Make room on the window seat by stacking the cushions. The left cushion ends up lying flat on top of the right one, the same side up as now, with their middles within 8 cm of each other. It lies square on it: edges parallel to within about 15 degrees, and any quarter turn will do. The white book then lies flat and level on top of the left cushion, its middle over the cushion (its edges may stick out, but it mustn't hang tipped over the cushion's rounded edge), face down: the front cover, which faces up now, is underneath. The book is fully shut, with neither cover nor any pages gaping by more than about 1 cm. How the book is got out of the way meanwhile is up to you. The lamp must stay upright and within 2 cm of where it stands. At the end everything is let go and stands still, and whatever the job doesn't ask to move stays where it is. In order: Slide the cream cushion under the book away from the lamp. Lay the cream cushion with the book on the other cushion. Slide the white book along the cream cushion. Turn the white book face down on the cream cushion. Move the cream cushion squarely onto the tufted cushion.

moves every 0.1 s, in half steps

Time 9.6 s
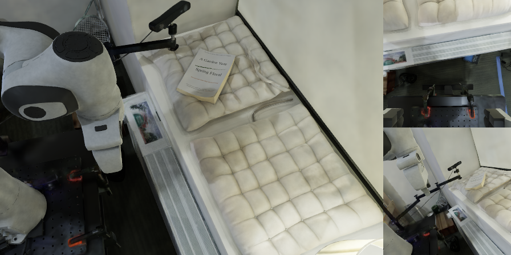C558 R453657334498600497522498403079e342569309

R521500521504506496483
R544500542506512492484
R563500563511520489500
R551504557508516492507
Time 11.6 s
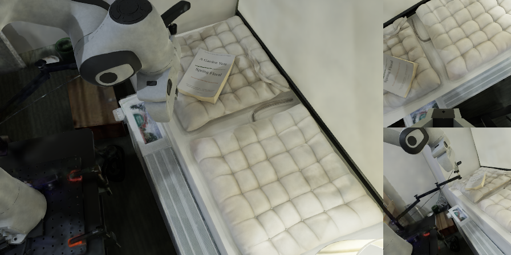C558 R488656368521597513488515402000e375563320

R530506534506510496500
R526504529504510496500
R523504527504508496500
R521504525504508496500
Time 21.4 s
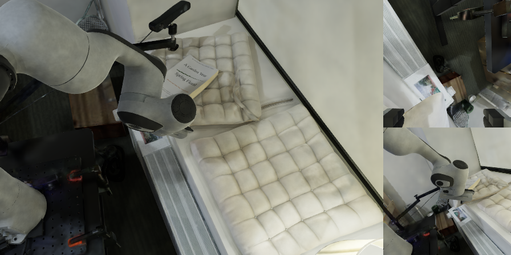C558 R463710376458583536412452508078e415575327

R488474495510528531500
R492480502509516520500
R494484506507508512500
R491486510506504508500
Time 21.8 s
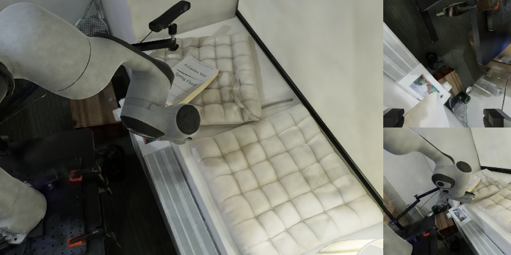C558 R462708375455579541418445514078e415575326

R493488510506504506500
R494488508506502506500
R496490506506502504500
R498492504
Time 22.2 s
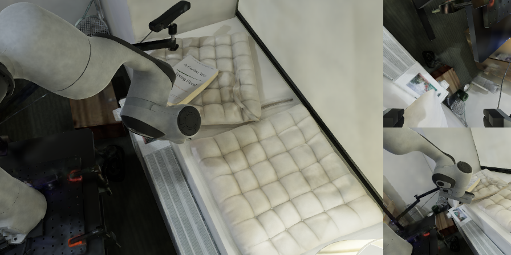C558 R462707376453577543420442515078e415575325

R498496502
hold
hold
hold
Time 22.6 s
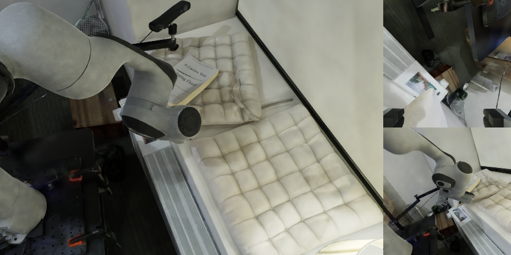C558 R462707376453576544420442514078e415575326

hold
hold
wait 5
R496500498
hold
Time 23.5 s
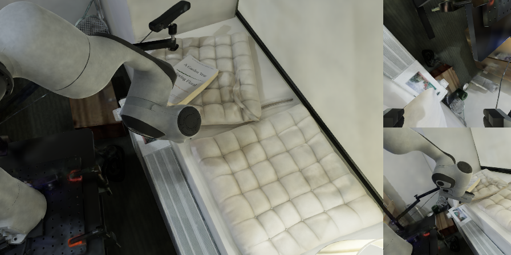C558 R462707376453576544419442514078e415575326

hold
hold
hold
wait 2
R498508500505508512500
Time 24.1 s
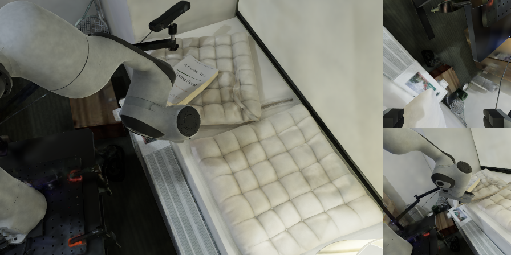C558 R461706376453576544420442514078e415575326

R494514502511518523500
R490522501514526535500
R492530502518530541500
R496536502520532543500
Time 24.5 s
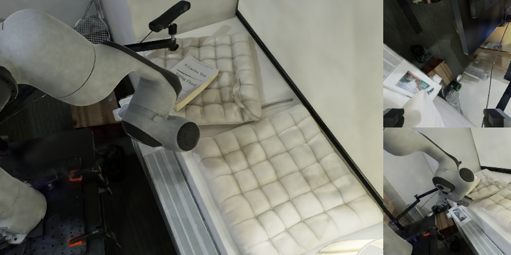C558 R458708376449566555430431519078e418577324

R504536506520532543500
R509536511522534541500
R513536513522534541500
R515536515522536541500
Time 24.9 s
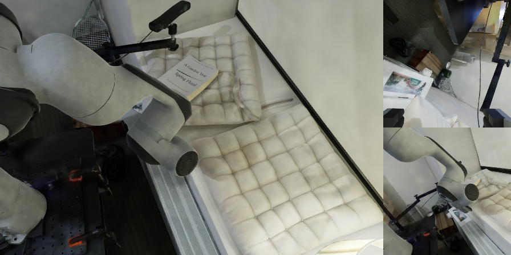C558 R457711377449551569448418522078e425582321

R517536515524536539500
R519538515524538539500
R521538515524538539500
R525538517524538537500
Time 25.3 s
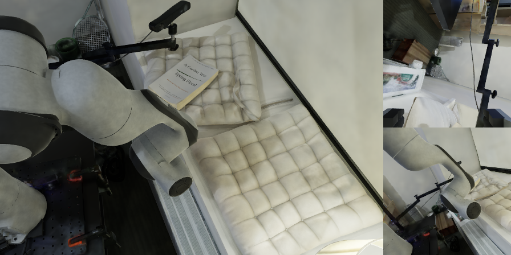C558 R457715378456535583467408521078e432588318

R527538519526540535500
R529538522526542533500
R531538522526542531500
R533540524527544527500
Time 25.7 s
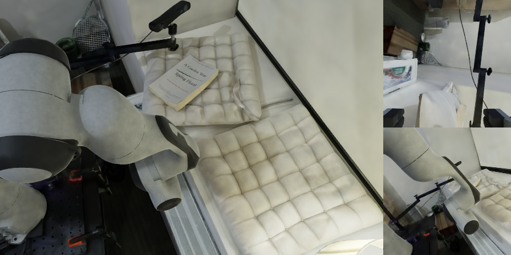C558 R460720380471521593485403518078e438596314

R537540528527546523500
R534538536527542519500
R532534542525538517500
R523526557519524511500
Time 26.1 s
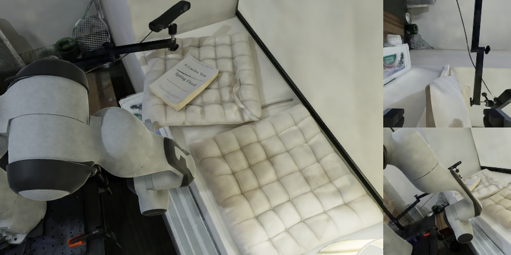C558 R463724384490511599497401511078e443603311

R517518565514514507500
R513512563512506505500
R511510559508502502500
R509514551
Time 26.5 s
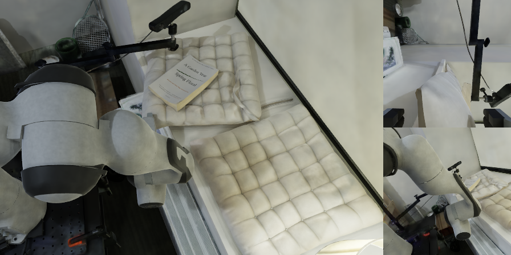C558 R463725391494506600499400506078e445607312

R510516547
R508518542
R508518536
R506516532
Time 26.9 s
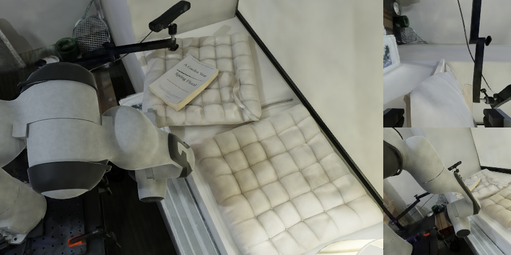C558 R464725395493505600499400505078e446608314

R506516532
R506516532
R506516532
R507516526
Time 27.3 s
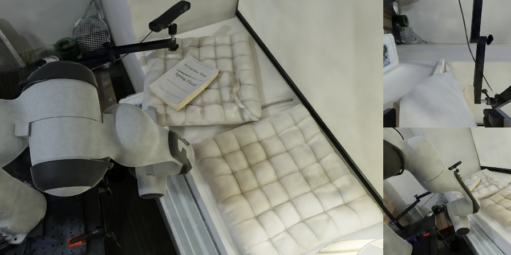C558 R463725398493505600499400505078e446608315

R507516522
R507516518500502502460
R507516516500502502460
R507514516500500502460
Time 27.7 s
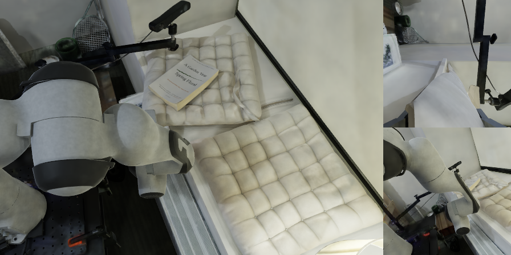C558 R464727398494507600499400507039e447609315

R505504518504500500460
R501500516504500500466
R501498516504498502466
R501498516504498502467
R501498516
R501498516
R501498516
R501498516
R501498516
R501498516
R501498516
R501498516
R501498516
R501478512506498496490
R500458506509498490490
R500438502511498485490
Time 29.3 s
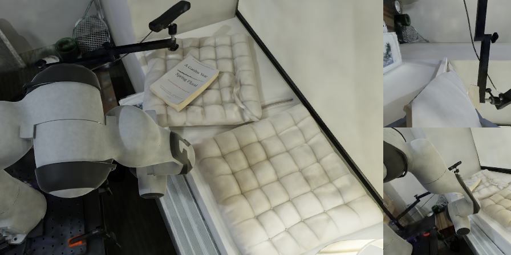C558 R464727398495507600499400507033e447610314

R498420496513498479490
R499406488513498475490
R499398478515498473490
R509408452515496477490
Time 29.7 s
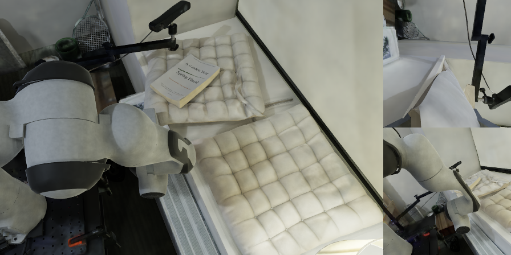C558 R466722397496507600492401506033e445606313

R518420429515496483490
R518430431515496485490
R524436417517498489490
R529438413517496491490
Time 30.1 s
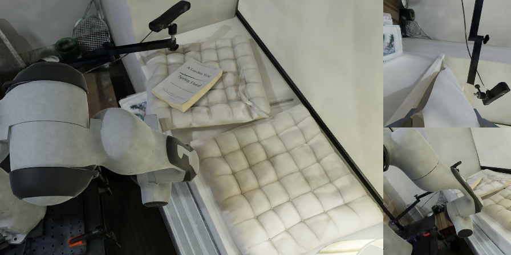C558 R469720388495507600488401506032e443603309

R524440425516496493490
R534442416514498493490
R543444408514500495490
R545446414512500495490
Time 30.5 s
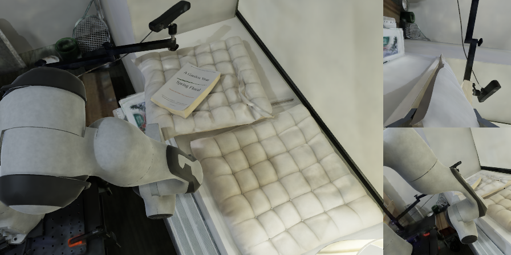C558 R471718380493506600488401505032e442602305

R551442407514500495490
R553438399514498495490
R547438410514498495490
R549428406518496497490
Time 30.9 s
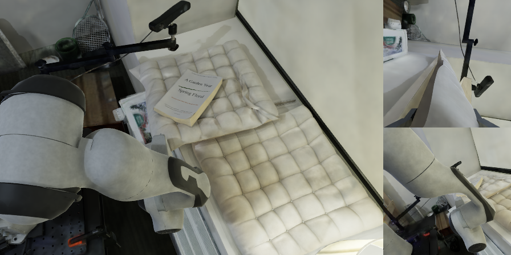C558 R477717369492505600487401504032e441602302

R549418404522492499490
R541416414524490501490
R537410414526486501490
R532406418528482501490
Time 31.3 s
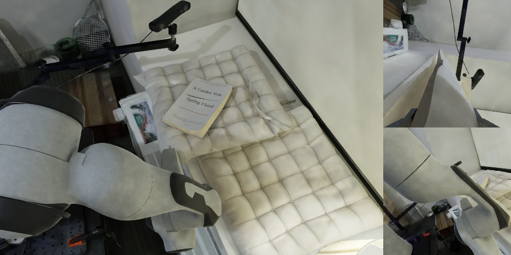C558 R484712357491503600488401502032e440602297

R524410429528480501490
R524420423526484501490
R526432417524486501490
R524440415522490499490
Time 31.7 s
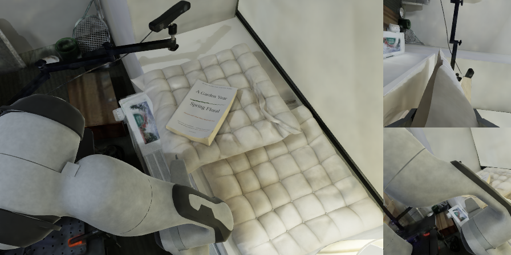C558 R489707347486500599490401498032e439602293

R529448407522492499490
R529452403522492499490
R529456405522492499490
R529456403522492499490e508534468
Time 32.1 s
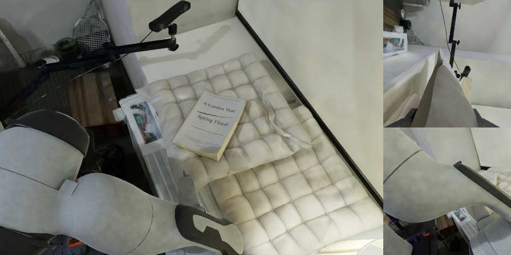C558 R494707335486499599490401497032e439606289

R529456401520492499490e508538470
R527456405520490499490
R527462409518490499490
R524466417518490499490
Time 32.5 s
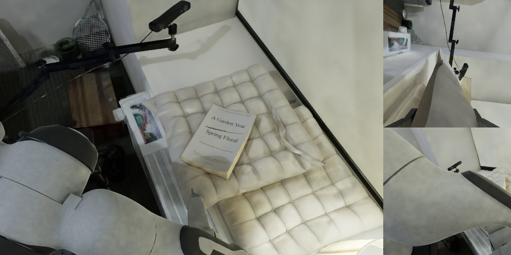C558 R500707322486499599490401497032e441611286

R520468425518490501490
R509466444518490501490e509534484
R502474458514490503490e510526497
R497480472508490504490
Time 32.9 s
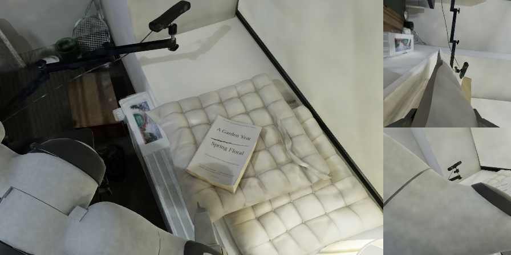C558 R503709314486500599491400498032e442615284

R497482484506490506490
R496480492506490506490
R496486492502492506490
R494492492502492508490
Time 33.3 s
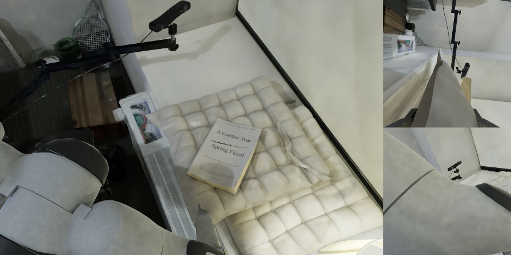C558 R504710313485501599491400499032e443617285

R494498492499492510490e513508523
R495504490497492512490e515510527
R495508490495494512490
R494506492495494510490
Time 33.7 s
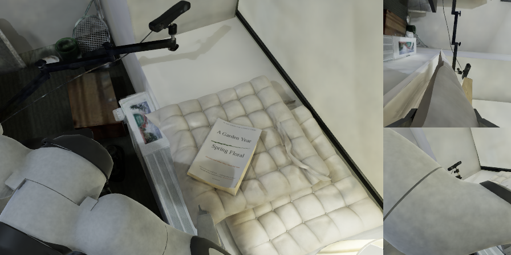C558 R504711313484502599492400500032e444617287

R494502492498496508490
R494502492498496508540
R494500492500496508540
R496500492500496508540
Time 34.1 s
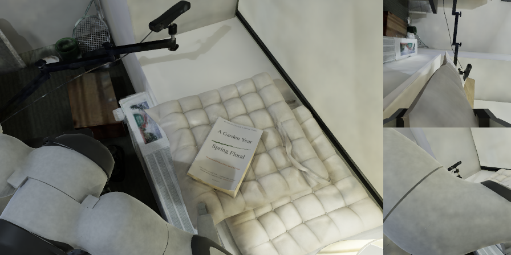C558 R504711313483503599493400501065e445618288

R496498494500496508522
R494496494500496506500
R494498494
R494500494
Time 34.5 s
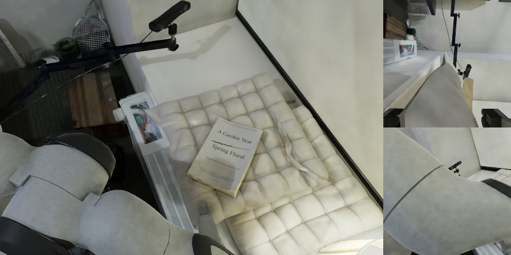C558 R504711312482502598495400502074e445618289

R496500496
hold
hold
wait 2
R470502490
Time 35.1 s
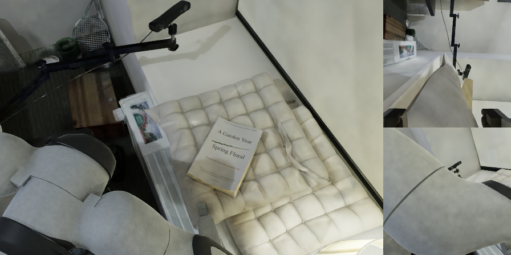C558 R503711312482502598496400501074e445618288

R443502481
R413498473
R391490470
R379470478
